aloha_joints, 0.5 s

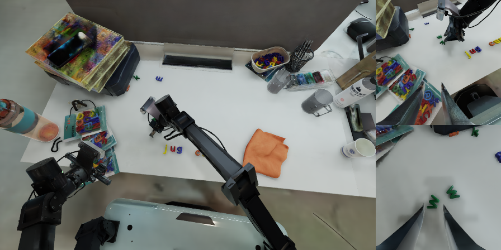R joints 46 150 137 -37 -10 -13, 442 180 37, 31 56 -77, 88 -48 1, 35. L joints 28 49 36 -37 33 44, 250 316 131, 70 -27 -66, -44 -89 -11, 32. Camera 157 11 739, 36 4 -93, 8 -100 -1
[0.486, 0.858, 0.623, -0.647, 0.579, 0.764, 0.36, 0.795, 2.612, 2.387, -0.644, -0.175, -0.233, 0.40]

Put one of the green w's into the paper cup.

[0.486, 0.858, 0.623, -0.647, 0.579, 0.764, 0.36, 0.799, 2.699, 2.435, -0.607, -0.176, -0.240, 0.35]
